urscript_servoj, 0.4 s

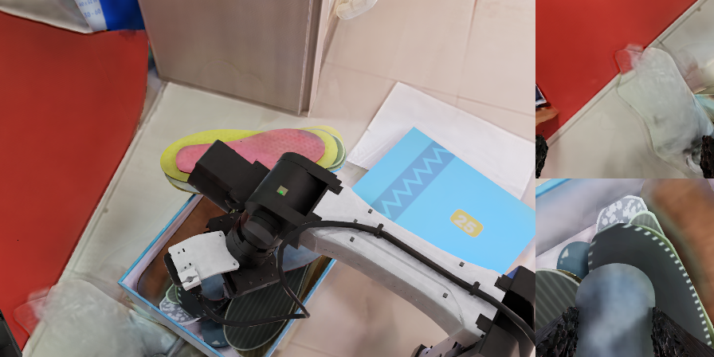R joints 30 90 90 -76 -18 -59, 253 -23 208, 5 39 -92, 100 -1 5, 47. L joints 13 77 99 -83 6 9, 280 282 300, 47 2 -88, 4 -100 0, 94. Camera 29 26 918, 42 -21 -88, -44 -90 1
servoj([0.5186, 1.5712, 1.5668, -1.3179, -0.3180, -1.0234]) # right
rq_move(127) # right
servoj([0.2313, 1.3520, 1.7210, -1.4492, 0.0990, 0.1656]) # left
rq_move(0) # left

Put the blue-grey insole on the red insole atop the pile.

servoj([0.5168, 1.5282, 1.5728, -1.2898, -0.3072, -1.0179]) # right
rq_move(137) # right
